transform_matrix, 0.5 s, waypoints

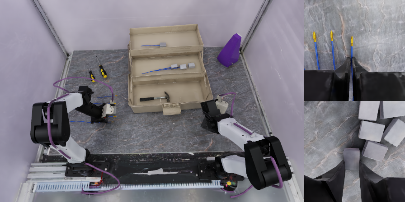R 226 -280 19, 47 -25 -85, -46 -89 1, 24. L 246 253 18, 1 -59 -81, -100 -3 1, 1. Camera -166 -18 943, 50 3 -86, 2 -100 -2
right matrix: 0.756 -0.456 0.468 0.226 -0.383 -0.890 -0.248 -0.280 0.530 0.008 -0.848 0.019; gripper: 0.024
left matrix: 0.031 -0.999 0.006 0.246 -0.808 -0.029 -0.588 0.253 0.588 0.014 -0.809 0.018; gripper: 0.001

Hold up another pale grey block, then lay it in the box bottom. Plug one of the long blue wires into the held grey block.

right matrix: 0.678 -0.452 0.580 0.225 -0.407 -0.887 -0.217 -0.282 0.612 -0.089 -0.786 0.064; gripper: 0.000
left matrix: -0.026 -0.995 0.096 0.247 -0.817 -0.035 -0.576 0.254 0.576 -0.093 -0.812 0.060; gripper: 0.000
